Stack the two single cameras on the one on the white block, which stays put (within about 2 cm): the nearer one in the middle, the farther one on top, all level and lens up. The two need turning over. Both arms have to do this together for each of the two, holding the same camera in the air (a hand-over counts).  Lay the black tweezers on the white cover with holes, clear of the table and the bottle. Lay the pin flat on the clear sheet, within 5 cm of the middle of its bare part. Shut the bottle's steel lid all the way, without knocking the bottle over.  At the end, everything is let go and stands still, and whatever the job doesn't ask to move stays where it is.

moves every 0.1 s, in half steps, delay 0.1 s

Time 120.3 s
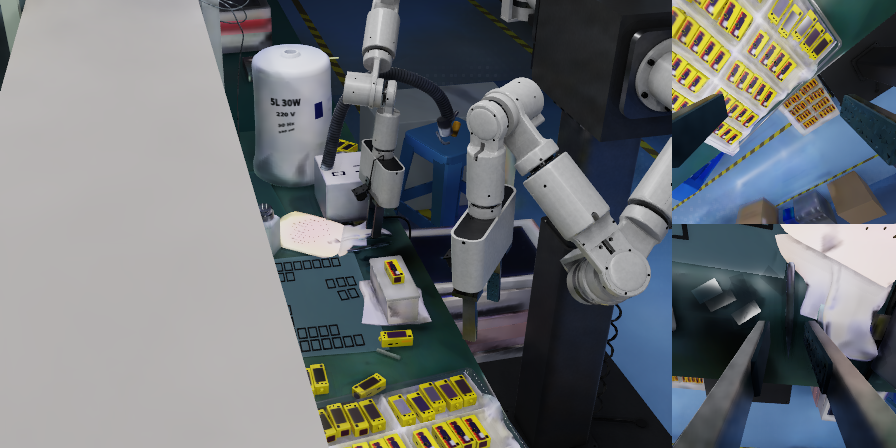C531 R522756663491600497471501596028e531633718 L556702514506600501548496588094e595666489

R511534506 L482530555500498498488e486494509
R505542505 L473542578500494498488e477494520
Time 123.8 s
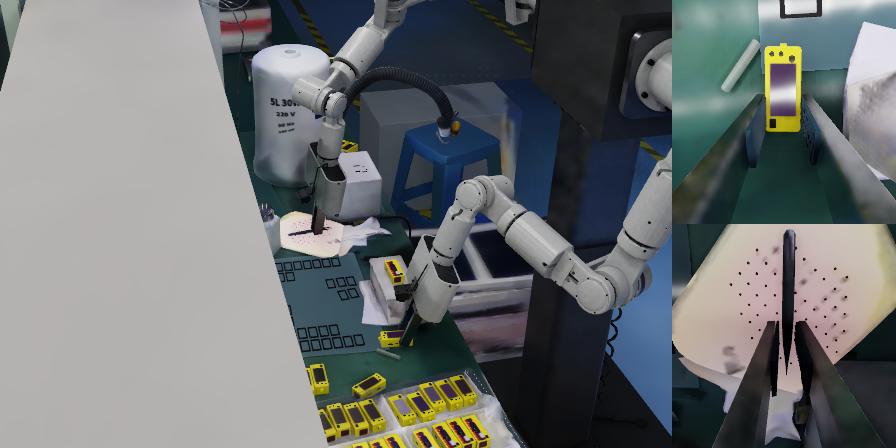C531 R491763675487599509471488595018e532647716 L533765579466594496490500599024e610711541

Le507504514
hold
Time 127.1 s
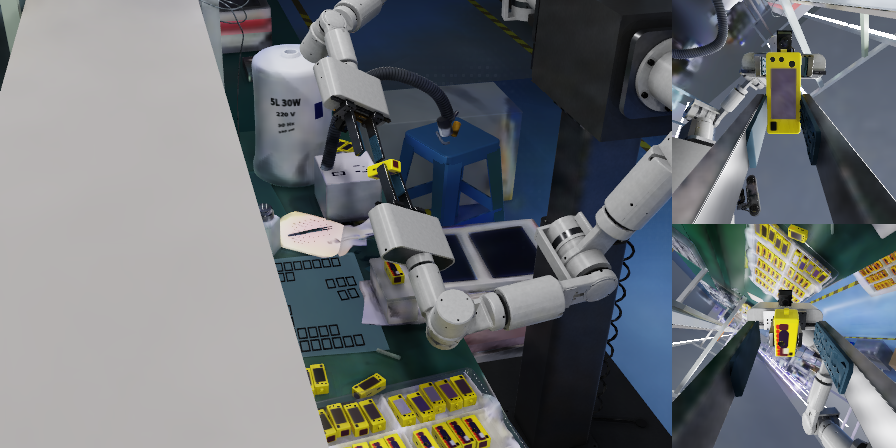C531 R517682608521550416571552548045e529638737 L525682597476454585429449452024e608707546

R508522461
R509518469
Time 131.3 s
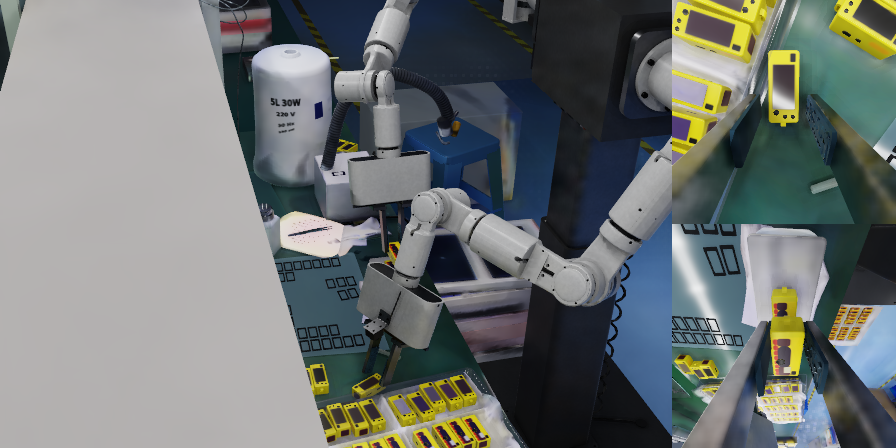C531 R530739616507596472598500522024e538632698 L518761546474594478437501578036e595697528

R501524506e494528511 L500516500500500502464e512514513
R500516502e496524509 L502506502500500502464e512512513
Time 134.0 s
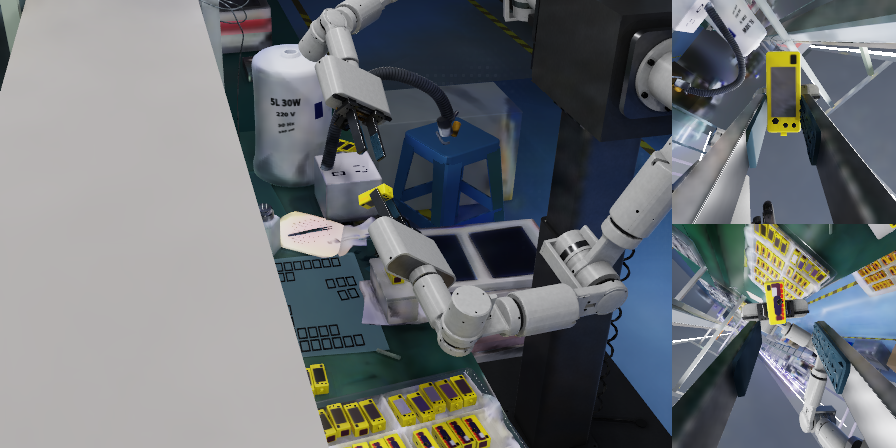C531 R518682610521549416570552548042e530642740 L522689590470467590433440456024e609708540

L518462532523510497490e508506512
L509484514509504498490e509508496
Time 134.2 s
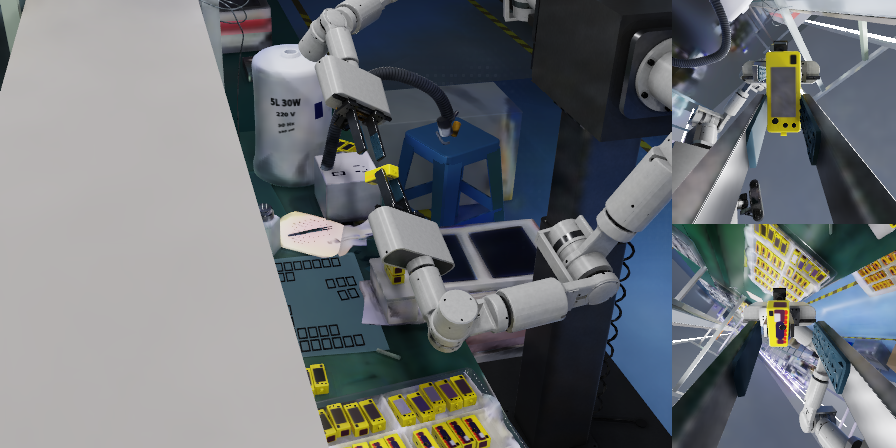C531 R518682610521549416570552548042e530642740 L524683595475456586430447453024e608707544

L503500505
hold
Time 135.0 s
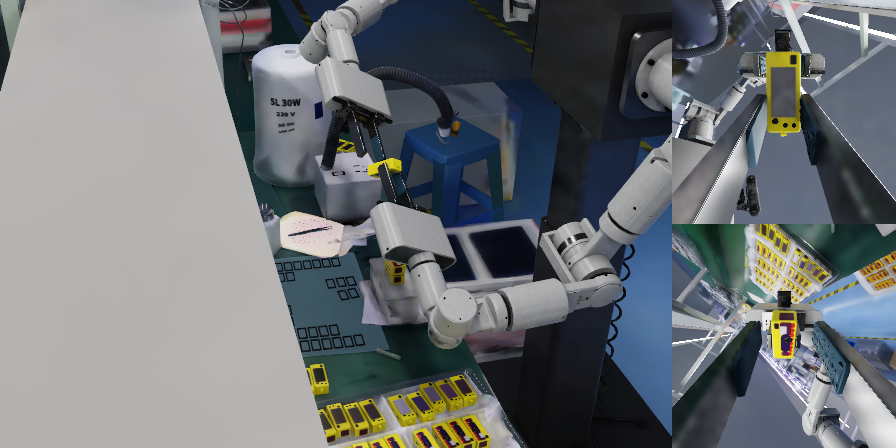C531 R518683607520549416571552547042e530643737 L525682596476454585429449452024e609708543

R512516464
R507512477
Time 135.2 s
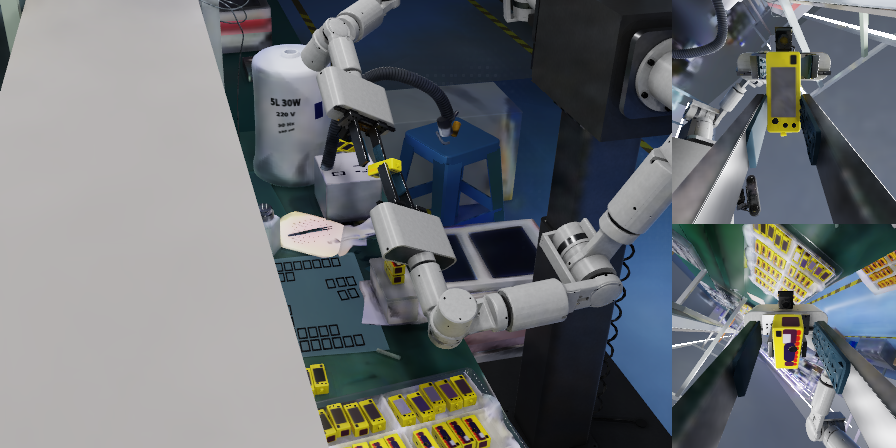C531 R519685602520549415572551547042e530644732 L525682596476454585429449452024e609708543

R503508488500500500460
R503504495500500500460
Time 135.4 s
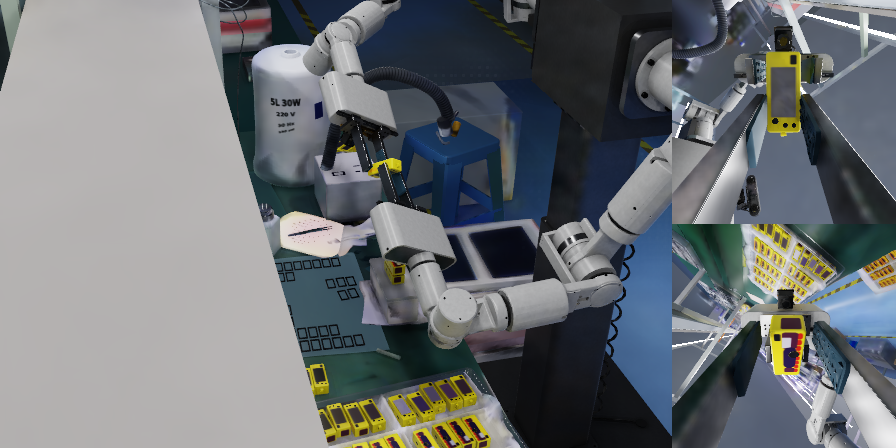C531 R520686600520549415573550547037e530644731 L525682596476454585429449452024e609708543

R500500498500500500469
R500500500500500500477
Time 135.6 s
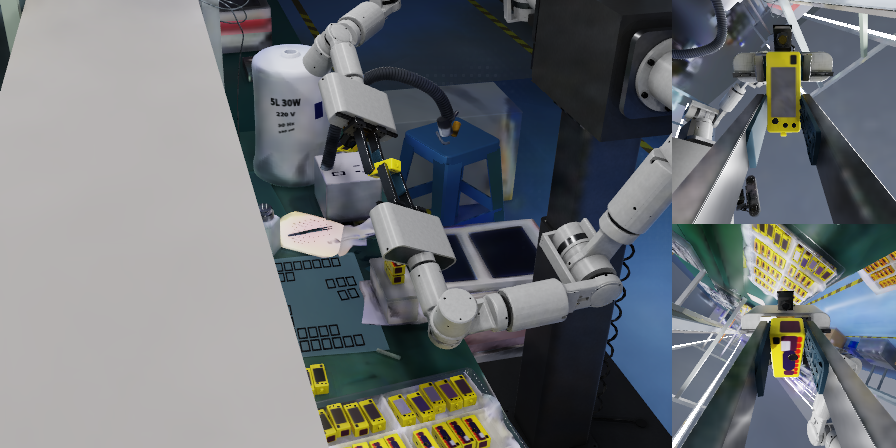C531 R519686600520549415573550547025e530644730 L525682596476454585429449452024e609708543

R502500500500500500477
R500500500500500500477
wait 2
L500500498500500500521
L500502498500500500521
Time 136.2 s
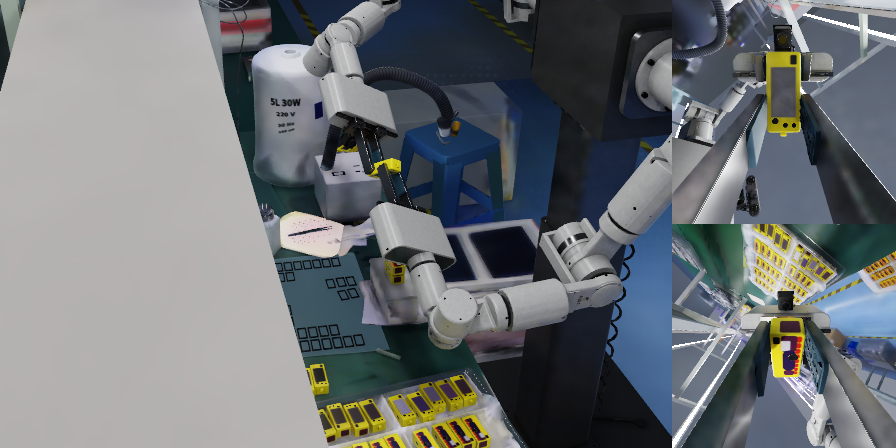C531 R519686600520549415573550547025e530644730 L525682596476454585429449452026e609708543

L500500498500500500516
hold
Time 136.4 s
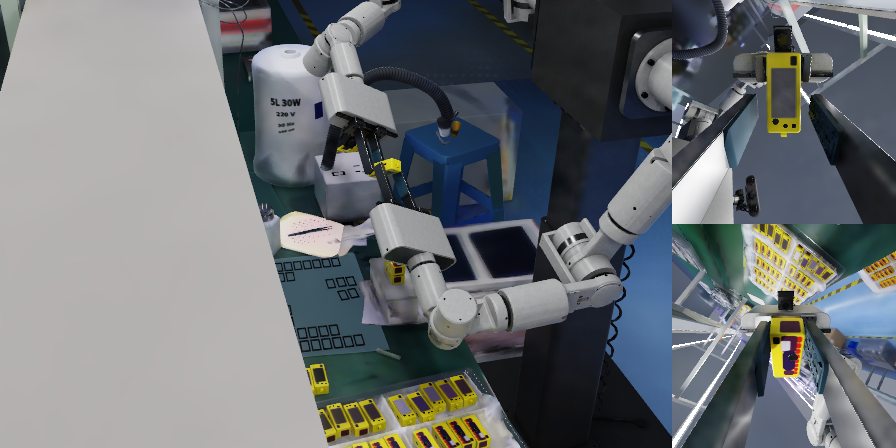C531 R519686600520549415573550547025e530644730 L525682596476454585429449452042e609708543

L503510484
L507518469
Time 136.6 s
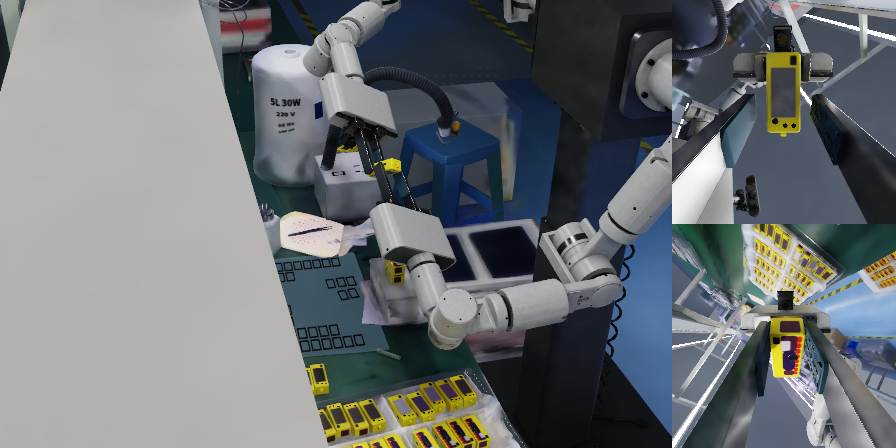C531 R519686600520549415573550547025e530644730 L525682596476454585429449452044e609708543

R501510516502500498490 L502542441483490513500e504498433
R499520535507502497490 L497562420466482525500e504492413
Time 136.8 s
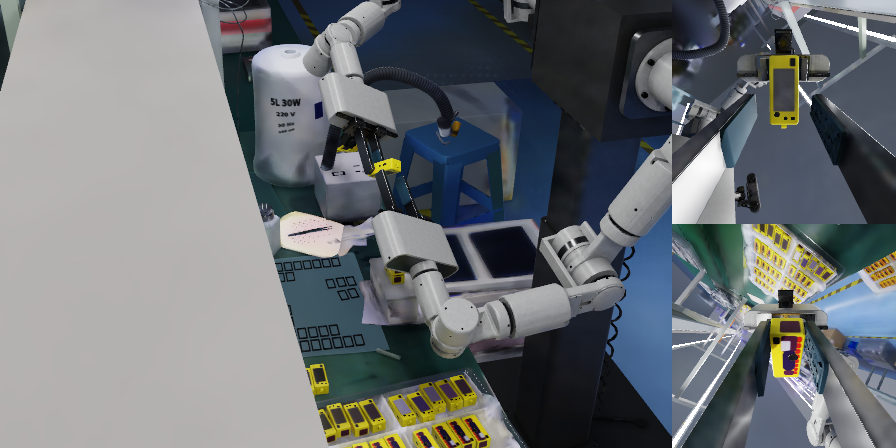C531 R520686600520550416573550547025e530644731 L526685591476456586431446453044e609708539

R511558552531514488490 L493570427447480538500
R523590564556526479490 L489570438432476549500
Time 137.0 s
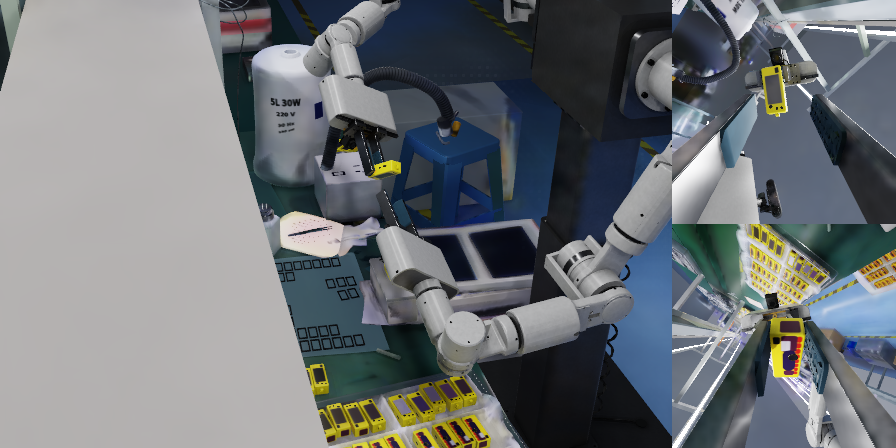C531 R520691605520554418576544548025e530643733 L525692583473466590441431457044e610707530

R530604551569536482490 L490570453428482550500
R539612539577542484490 L492574461426488550500
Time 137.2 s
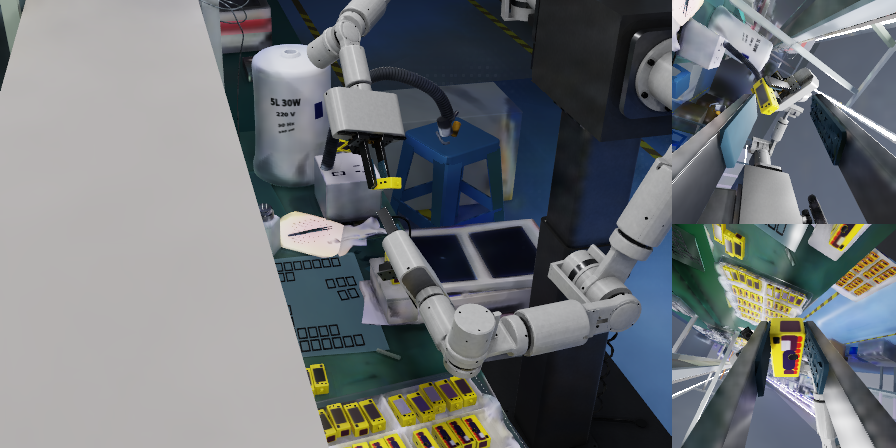C531 R523702612516571431585525546025e530634730 L524699577471486595460412474044e611706524

R536614524570540490490 L494572470422494547494
R528616514560538496490 L497568477421500542494
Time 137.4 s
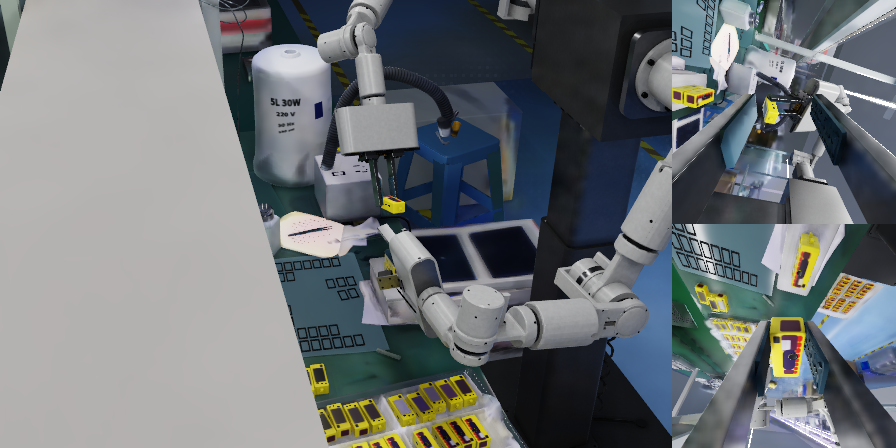C531 R527714615511587451593508535025e532625718 L523707573468507594478402500042e613706520

R519586506537522500490 L497570483419508542494
R512556501514506501490 L499570485418512538500
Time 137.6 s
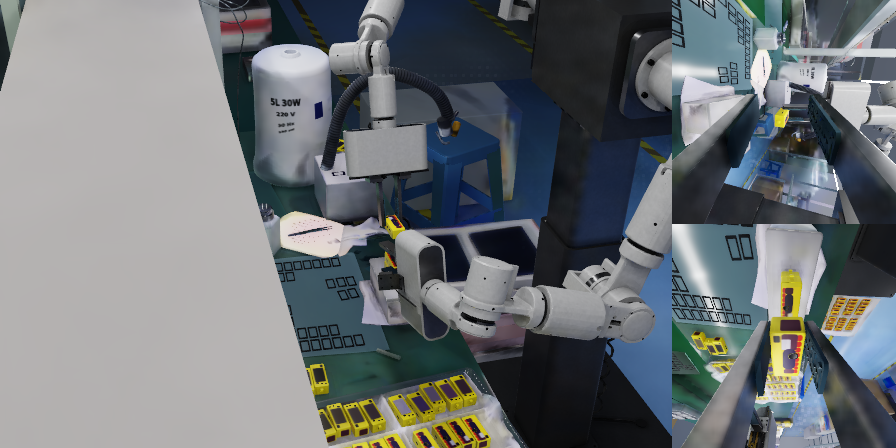C531 R530725617507594468597501524025e536624705 L523715571466530589494405530038e614706517

R504528501 L503568488420516532495
R502506500 L502570492416520529500
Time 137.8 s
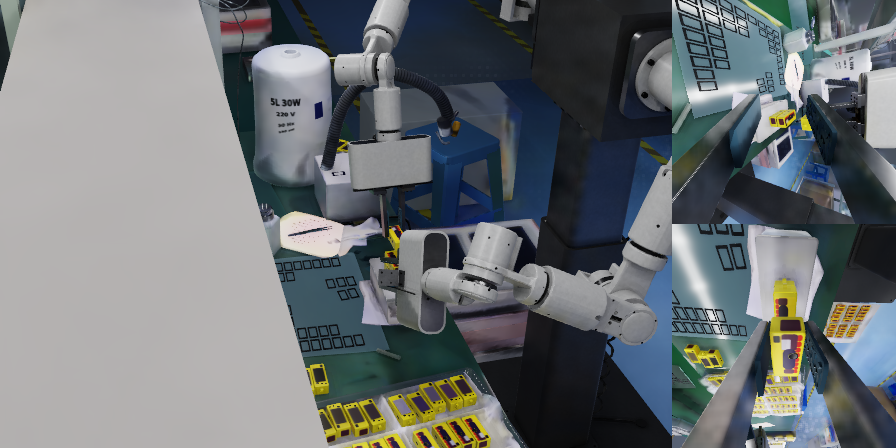C531 R530730617506596471597500522025e537627701 L523722570465551579509418557035e614706515

Re497514505 L503574495415526527494
Re494516507 L505574495418530521495
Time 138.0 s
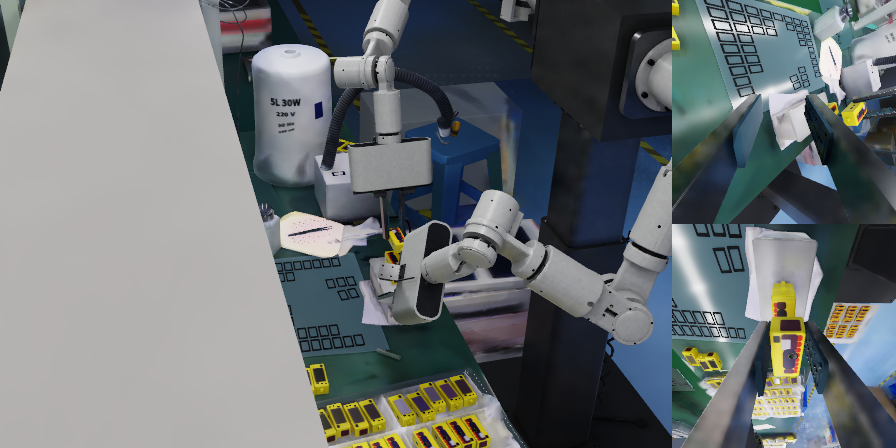C531 R530730617506596471598500522025e537628701 L523730570464570562523442578033e612705515

L505586495419536517495
L504596499419540515500
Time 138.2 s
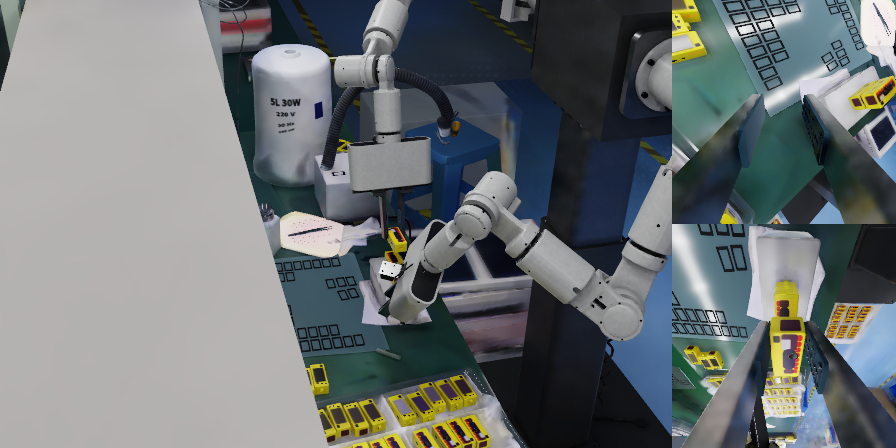C531 R530730617506596471598501522025e537629702 L524739569465584542536471588029e609704516

L503596497453522508500
L503594503483508503500
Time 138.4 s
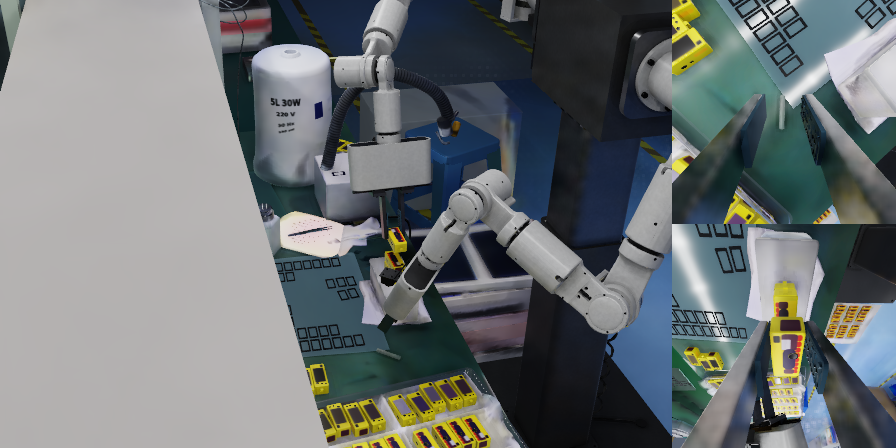C531 R530730617506596471598500522025e537629702 L524749569465591524549495587028e607704519

L502572500
L500546502
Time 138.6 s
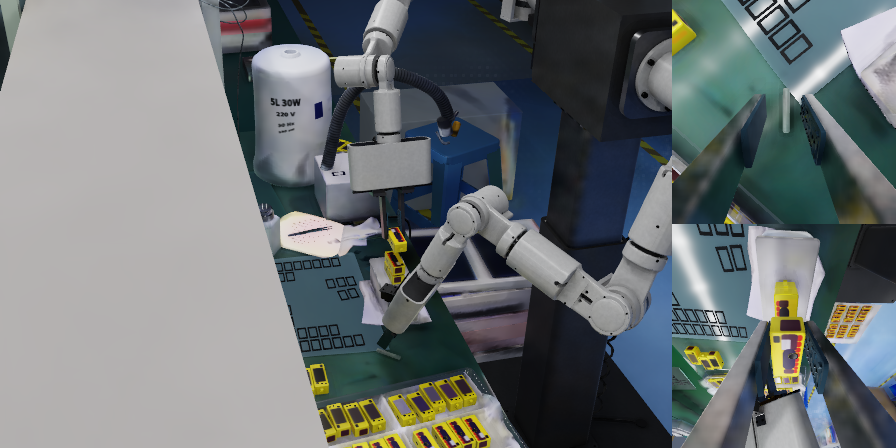C531 R530730617506596471598501522025e537629702 L525759569465592520550500586027e608705520

Re497512503 L498522502
Re497512503 L500508500
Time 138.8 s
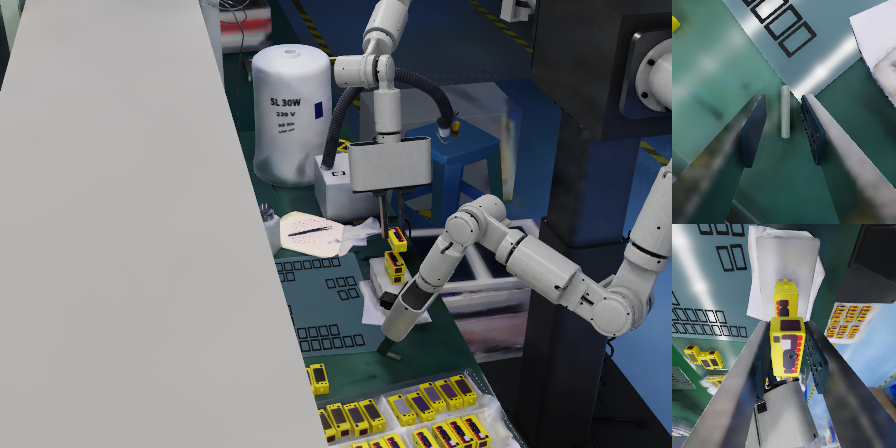C531 R530730617506596471597501522025e537629702 L525763569465592520551500586027e609706520

hold
hold
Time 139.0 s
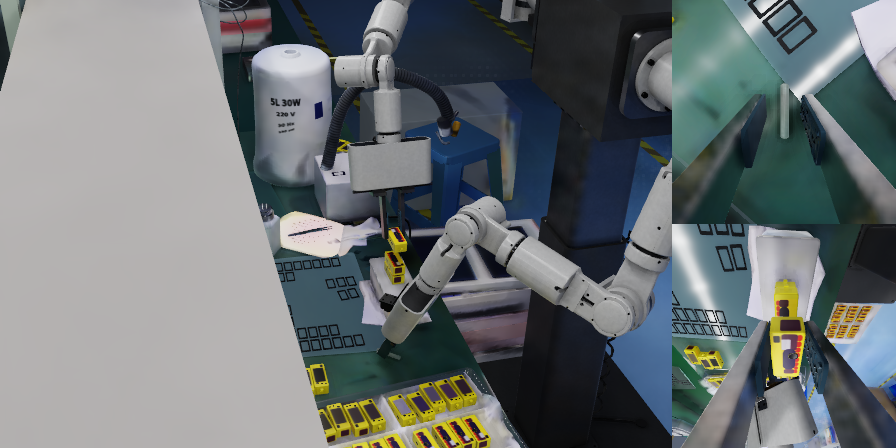C531 R530730617506596471597501522025e537630702 L525763570466592520551500586027e610706521

hold
hold
hold
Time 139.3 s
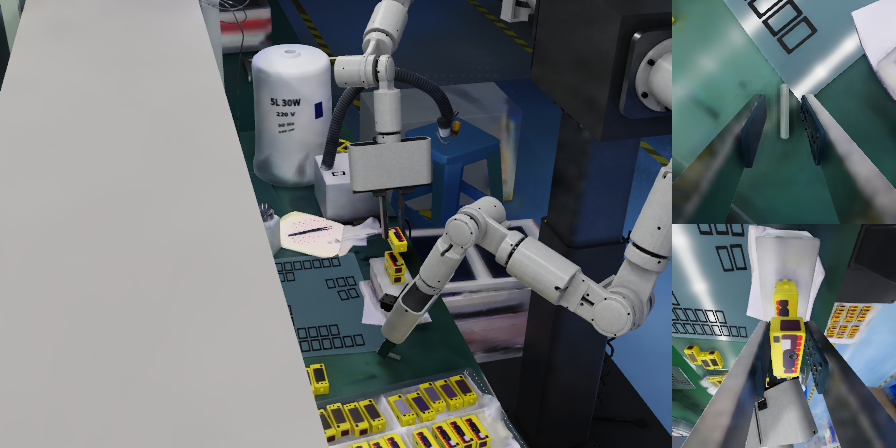C531 R530730617506596471597501522025e537630702 L525763570466592520551500586027e610706521

hold
R500514502 L500506502500498500500
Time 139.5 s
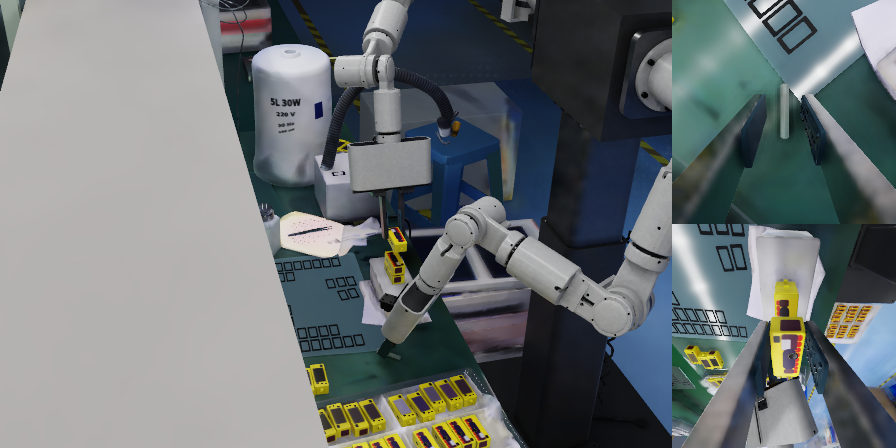C531 R530730617506596471597501522025e537630702 L525763570466592520551500586027e610706521

R500524502 L500512502500494500500
R502530502 L500510502500496500473
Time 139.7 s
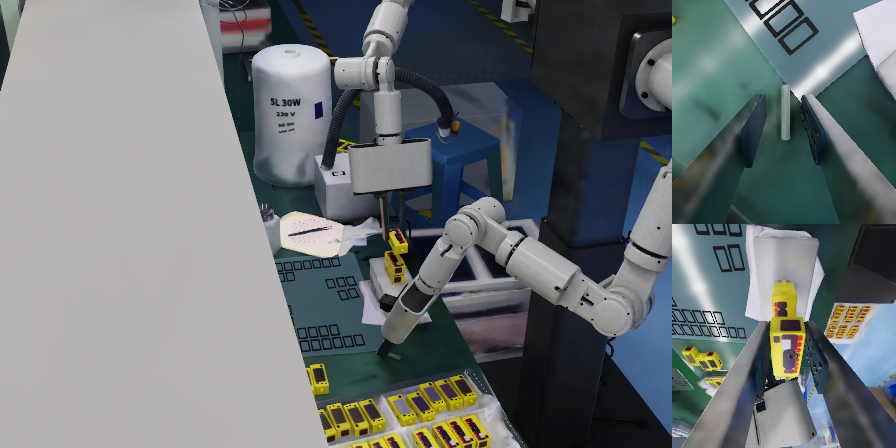C531 R530732617506596471597500522025e537631702 L524764570465592520550500587027e610707521

R499532504 L500506500500500500473
R500526502 L500502500500500500483
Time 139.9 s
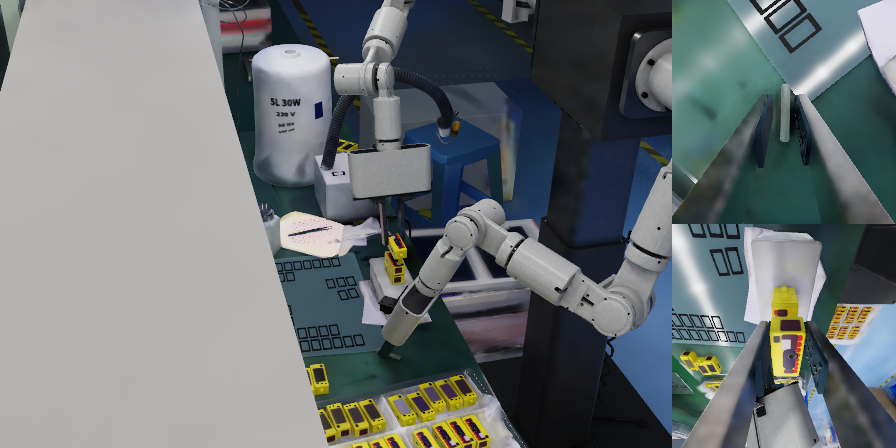C531 R530735617506596471598500522025e536633703 L524765570465592519549500587010e610707522

R500516500
R498508502500500500519e499520506
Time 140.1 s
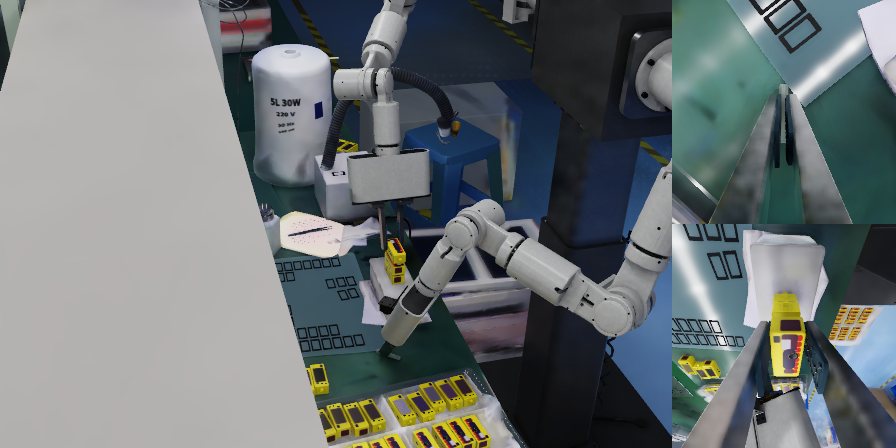C531 R530738618506596471598500522025e536635703 L524765570465592519549500587002e610707522

R500504500500500500519e499518506
R500502500500500500514
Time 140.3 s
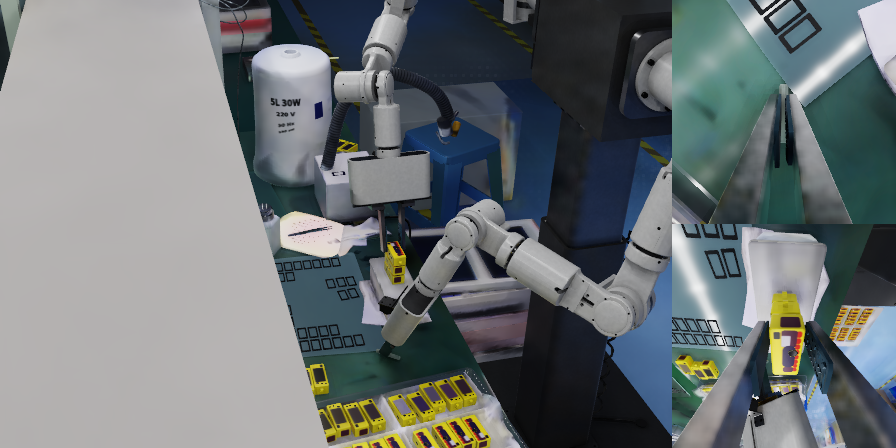C531 R530738617506596471597501522035e536637703 L524765570465592519549500587002e610707522

hold
hold
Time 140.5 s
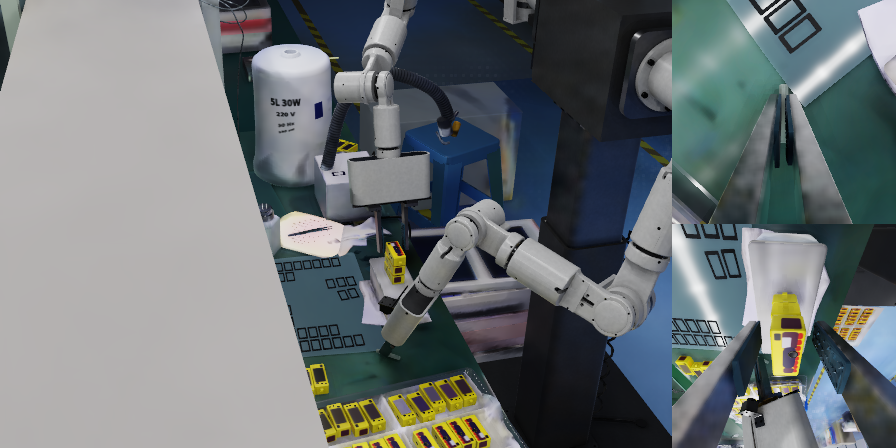C531 R530739617506596471597501522042e536638703 L524765570465592519549500587002e610707522

hold
R495486505 L498482502
R491470512 L495462503
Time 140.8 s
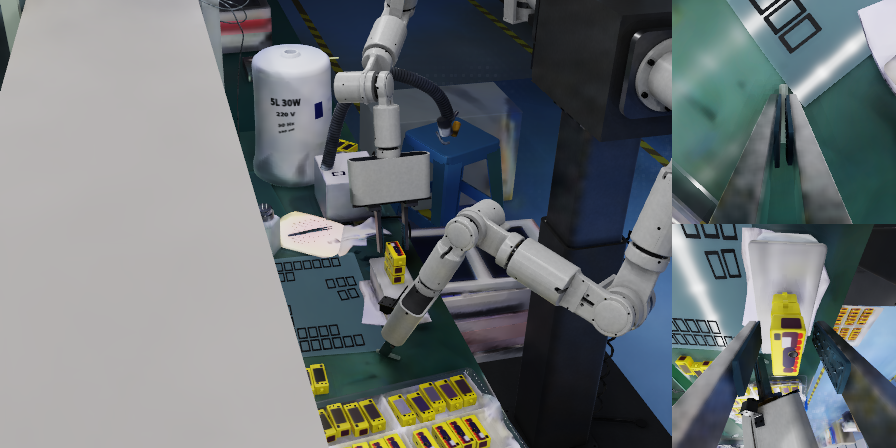C531 R530738618506596471597500522042e536637703 L524764570465592519549500587002e610707522

R464458535502494509500 L470440526
R437450554506490518500 L446424550502500502498
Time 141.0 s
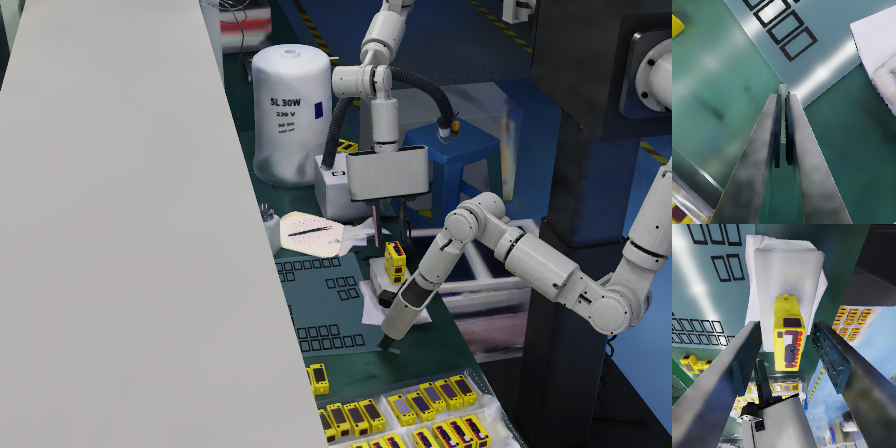C531 R528735620506596472597501523042e535635705 L523760571465592519548501588002e607705523

R417462564517476536514 L426442570503498505498
R403476571528462553514 L415468584503498505498
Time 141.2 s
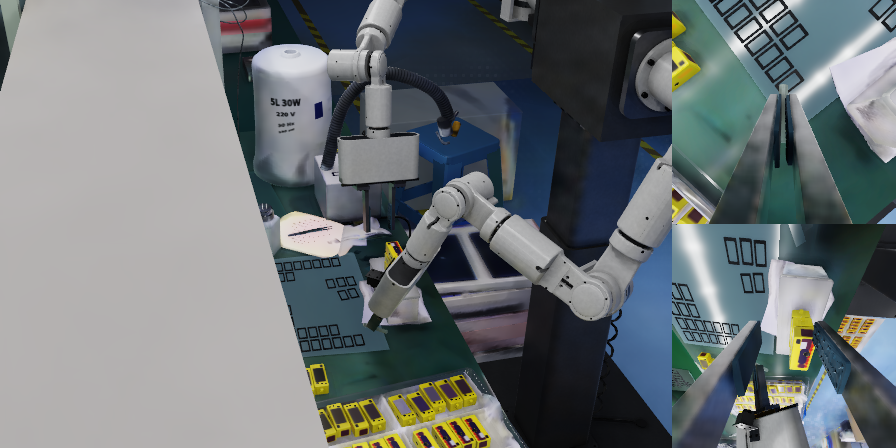C531 R520730626498597476595509529047e535629708 L516752577464591520548500588002e600701528

R403488569536458559518 L411488591505498507498
R407494564543456558513e521474461 L413508592503498507498
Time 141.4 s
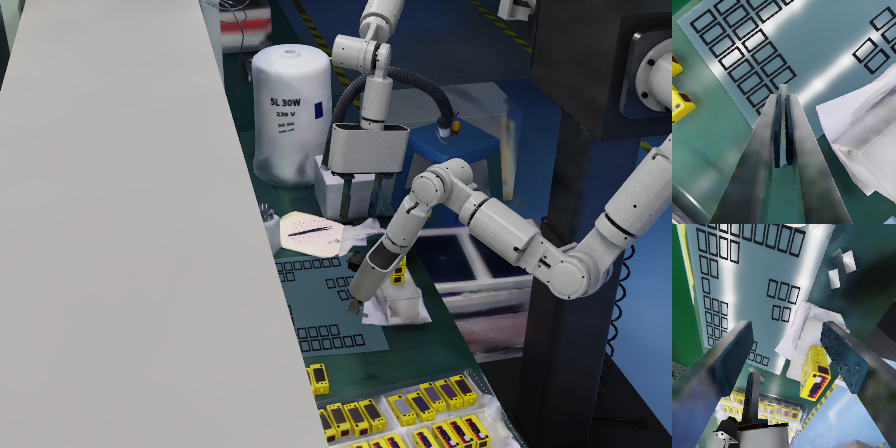C531 R510728634480597485586524544060e536623707 L507750586462590520547500588002e593697536

R409498560549456556517e523500450 L421522592503500505498
R412506559556458553513 L429532595503500505498e449430577
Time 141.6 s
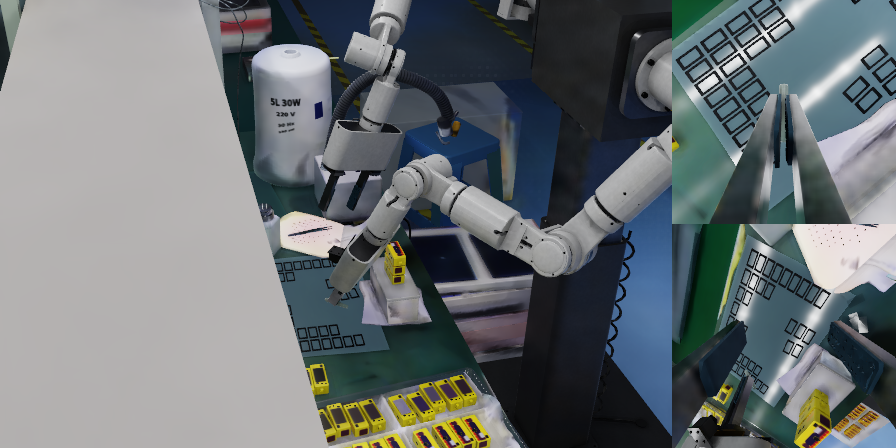C531 R499727641461592497571532563073e538620702 L498752596460589521547500588002e588691544

R412514557563460548518 L457530568e464442556
R410518558566464545513 L478522538
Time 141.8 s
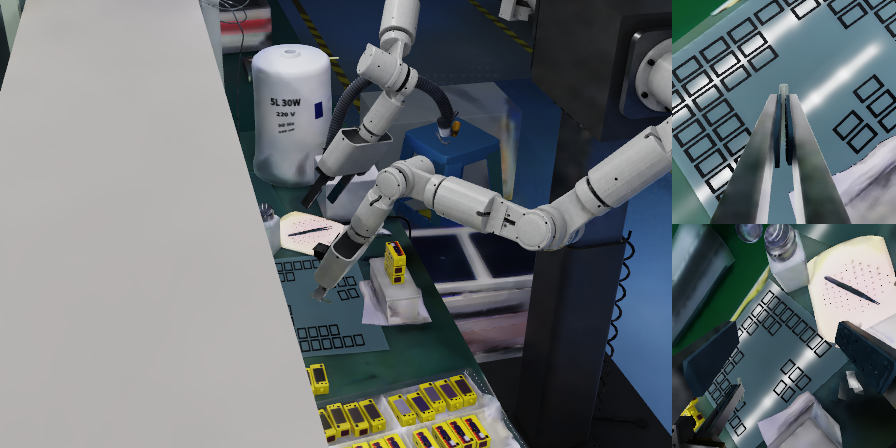C531 R489728648443582509553528580085e541623695 L492756605459589522547500588002e583685552

R413530553558474535505e501628486 L490512518
R418546550549482527500 L499504506
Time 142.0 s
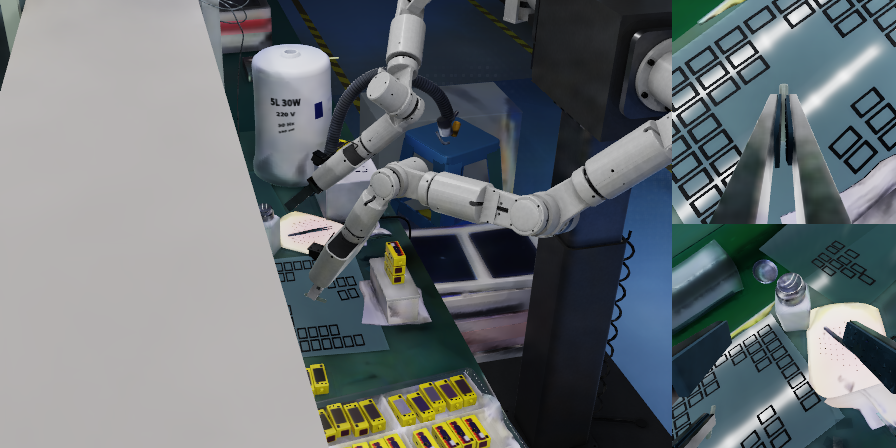C531 R479730654429568519538515591094e543633691 L490759608459589521547500588002e581682555

R445542537530492515500
R473534519511498504500
